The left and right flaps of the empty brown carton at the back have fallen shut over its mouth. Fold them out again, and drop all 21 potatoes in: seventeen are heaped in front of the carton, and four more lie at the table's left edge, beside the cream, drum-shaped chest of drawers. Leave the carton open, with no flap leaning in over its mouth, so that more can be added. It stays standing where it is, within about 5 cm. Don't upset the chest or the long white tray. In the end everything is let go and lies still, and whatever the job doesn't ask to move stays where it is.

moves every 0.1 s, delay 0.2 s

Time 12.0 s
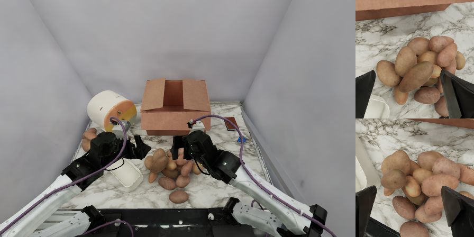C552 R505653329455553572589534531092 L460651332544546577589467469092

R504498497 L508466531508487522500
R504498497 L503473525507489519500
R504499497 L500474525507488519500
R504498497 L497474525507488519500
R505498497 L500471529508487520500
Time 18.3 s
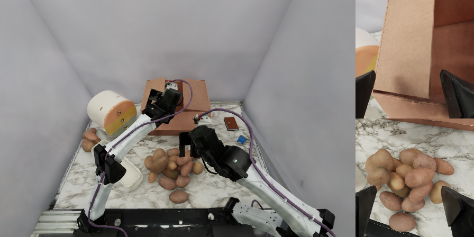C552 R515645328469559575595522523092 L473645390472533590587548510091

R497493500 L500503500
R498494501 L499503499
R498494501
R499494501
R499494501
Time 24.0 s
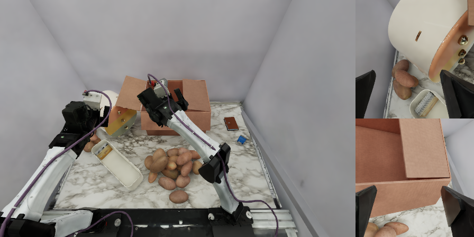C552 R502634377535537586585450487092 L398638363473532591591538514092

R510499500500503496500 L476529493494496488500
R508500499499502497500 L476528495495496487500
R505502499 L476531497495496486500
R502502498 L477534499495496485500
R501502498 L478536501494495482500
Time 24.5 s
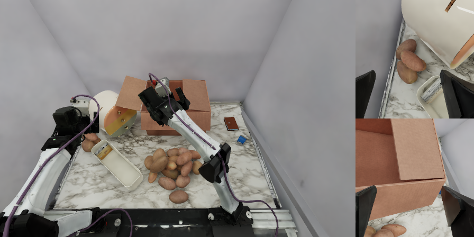C552 R504633377538534586584448483092 L384649358465544583592531522092

L480537502495495480500
L486531504496495480500
L491524506498496481500
L497517507500497484500
L498511509501498486500
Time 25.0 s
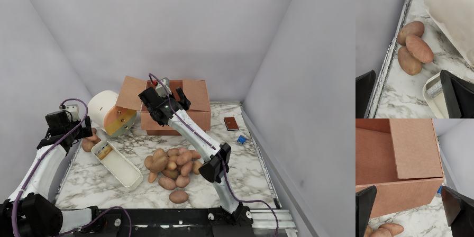C552 R505633377539535585583447484092 L372662356464557574593519531092

L498506509502498487500
L497506509501498488500
L496505509501498489500
L496503510501498490500
L498497510503499492500
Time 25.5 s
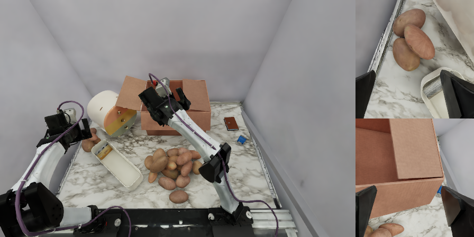C552 R505633377539535585583447484092 L369670355466564569593509537092

L499496510503500494500
L499496509503501495500
L499497509502501495500
L498500509501501496500
L498501508501501496500
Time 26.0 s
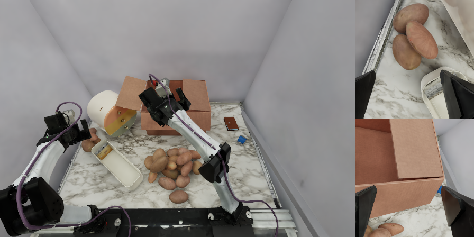C552 R505633377539535585583447484092 L367673355467567566592506539092

L498500508501501497500
L498498508501501497500
L499496508502501497500
L500495508502501497500
L500493508503501497500
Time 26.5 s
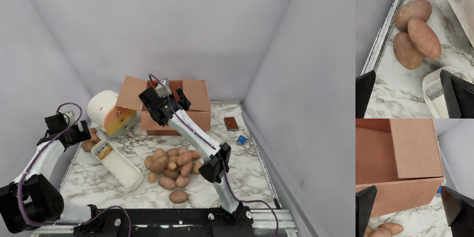C552 R505633377539535585583447484092 L366676355467569564591506540092

L500493508503501498500
L500493508503501498500
L500493508503501498500
L501494507502501498500
L501496504
L502499502
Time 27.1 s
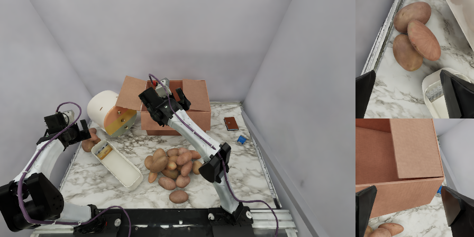C552 R505633377539535585583447484092 L366675356468569565592505540092

L502501500
L501502499
hold
hold
hold
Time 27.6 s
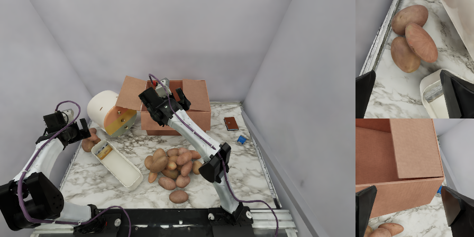C552 R505633377539535585583447484092 L366674357469568566592503539092

R502502506 L500491498501499499470
R505505512500501501500 L500482496502498499470
R509508520499502501500 L504477494506494500479
R513509526 L507473492510490503500
R513512529499502501500 L512481492514485503500
R510516530 L515491492517481504500
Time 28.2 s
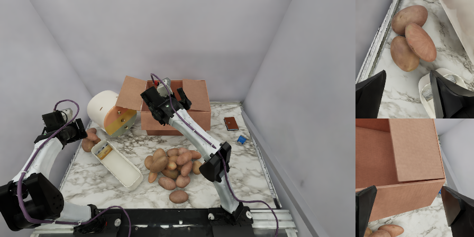C552 R507635379540536584583447484092 L366672356469568566591501542062

R508519528498500500500 L512507501519480501500
R508522526497500499500 L504515508520478499500
R509518520497500499500 L493517517521478498500
R511517515 L488516522522478499500
R512516510497499499500 L484518527521481500500
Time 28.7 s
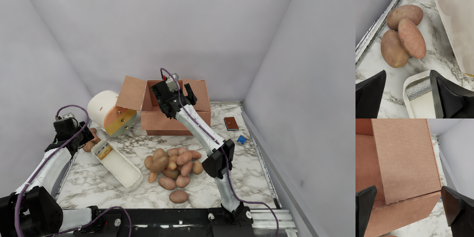C552 R514636387541537583584449481092 L373675354458559569582493556062

R513510505 L482521526519482500500
R514495502502498500500 L479521525516486501500
R515483500506499501500 L477519525514490502500
R511477501508499499500 L477519523511493503500
R506478502508499497500 L478520521508495503500
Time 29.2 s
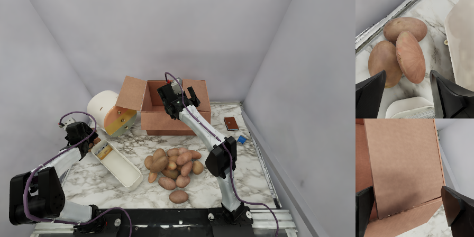C552 R519644390543541581582445485092 L369686363447550568570481569062

R505479502506500493500 L479517519507496503500
R504479501507501491500 L481512520506497503500
R504477500508502491500 L485509518505498503500
R506476499509502491500 L490512515503500502500
R506473498509502492500 L495510510
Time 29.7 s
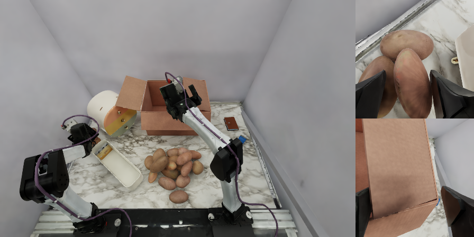C552 R520640390541536584580442486092 L362695371443546568567478571062

R506472498510501493500 L496510507
R506470498510500493500 L498510503
R505471497511499494500 L499510500
R506469497511498493500 L500510498498500500460
R506469496511497493500 L501511497498500500460
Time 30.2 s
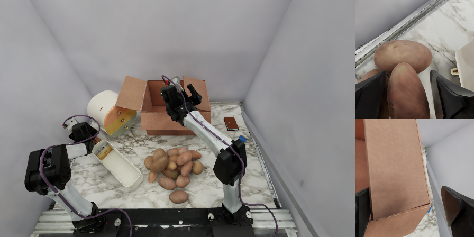C552 R520637390540527588576436486092 L359697375442542570567476570062

R514460496511495493500 L501509496498500500460
R520452496510494494500 L501506496498500500460
R521453498509494496500 L501506495498500500460
R527450500508493499500 L501496494499500501460
R533454501506493501500 L500486493500499501490
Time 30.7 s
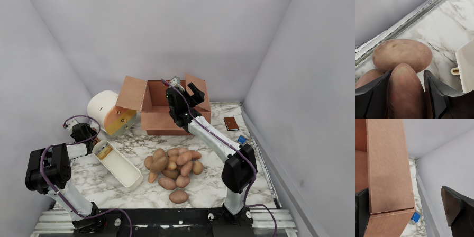C552 R523629388535517592571431486092 L360698375443543570567476570045

R535462502504492503500 L497474495503499502490
R537468502503491505500 L494461497506498503490
R533477502502491506500 L490448498509497504490
R528485502502491506500 L487435499512497505490
R521491502501492507500 L485429501513497506490
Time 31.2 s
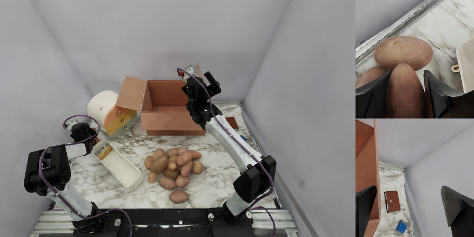C552 R539614388530512595574434485092 L360697374443544569567476570045

R518497503501492508500 L486425497512497506490
R519499504501492509500 L487427492509497505490
R521500503502493510500 L489430485506498504490
R515500503502494508500 L492444487504498503490
R513502503502494508500 L498445489504501503490
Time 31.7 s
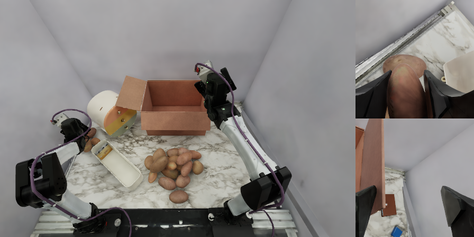C552 R551610388524512596579439488092 L356680372440538570565473571045

R514504503502493509500 L505446490503503503490
R519505503503493510500 L510442490502505503490
R515502503503495509500 L507446492503504504490
R513502504503495509500 L512443495505506505490
R511503506504494510500 L518446496504508505490
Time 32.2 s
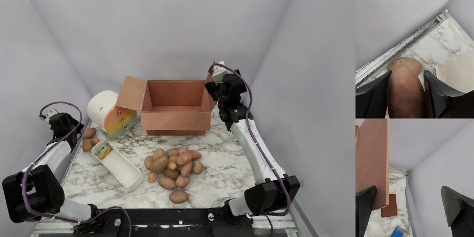C552 R561612388520514597583446491092 L356666369441539571566472570045

R517505505504493511500 L524445496503511504490
R514502505505495509500 L519451497504509505490
R514504505505494510500 L525447499505511505490
R514506506506493510500 L529449500505512505490
R513505506506493510500 L529453501504512504490
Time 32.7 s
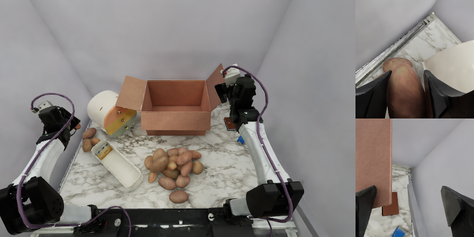C552 R570617387517516597588453493092 L360653368446538575571472565045

R518508505506493511500 L532449501505513505490
R516509504506493511500 L534447500506513505490
R512507503506493510500 L531452499506512505490
R504499492506494508500 L535451500506512505490
R496490481507494505500 L537452500506512505490
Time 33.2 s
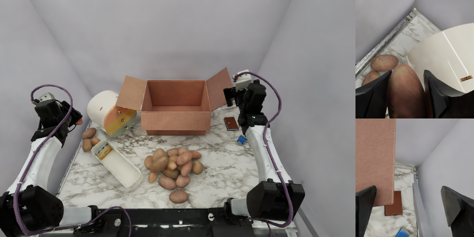C552 R579624387512517598593462496092 L370643369457538582578471555045

R492485480507495504500 L530458499505510505490
R491480474507496502500 L533458500506510505490
R489481472505498501500 L533459500505510505490
R483499470501497503500 L539458502505510505490
R477511470498497506500 L543457505505511505490
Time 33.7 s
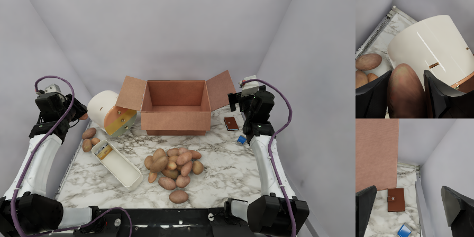C552 R580622378508513599594466497092 L382634371467538587585471544045

R472522472494496510500 L543463508504509505490
R468528475492495513500 L540473510502507506490
R470529476489496516500 L539482512500506506490
R471529475488496518500 L537487512499504506490
R471527475487497518500 L536487512500502506490
